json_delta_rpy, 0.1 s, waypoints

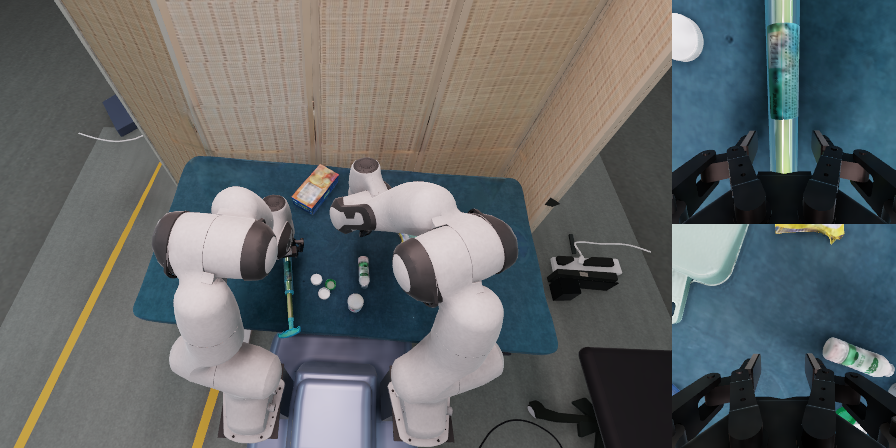R 494 -73 118, 0 0 -100, -93 -38 0, 44. L 429 185 26, 0 0 -100, -13 99 0, 54. Camera -154 -3 1208, 52 1 -86, 2 -100 0

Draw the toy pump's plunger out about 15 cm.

{"right": {"position": {"x": 0.5, "y": 0.0, "z": -0.1}, "rotation": {"roll": 0.1, "pitch": 0.0, "yaw": 0.5}}, "left": {"position": {"x": -0.2, "y": -0.5, "z": -0.9}, "rotation": {"roll": -0.2, "pitch": -0.1, "yaw": 0.0}, "grip": 0.11}}
